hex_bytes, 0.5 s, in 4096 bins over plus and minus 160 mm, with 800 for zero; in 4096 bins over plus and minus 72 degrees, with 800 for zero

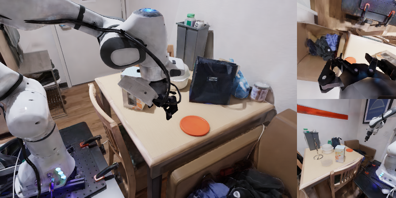R 38 422 518, 11 99 10, -67 0 74, 88. Camera 698, 0 57 82, 100 0 0

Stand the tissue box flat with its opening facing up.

728A878696D27738DF000
